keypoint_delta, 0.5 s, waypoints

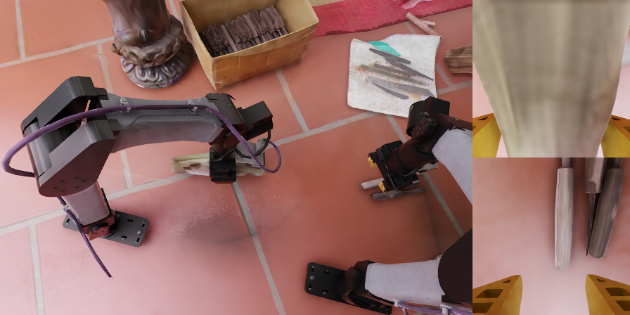R 386 639 197, 6 100 1, 25 -1 -97, 43. L -8 662 230, 0 100 0, 1 0 -100, 66. Camera 709, 3 94 35, 100 -3 0

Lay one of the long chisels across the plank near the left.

R501530498501500494498499503 L501510501499499542499499460
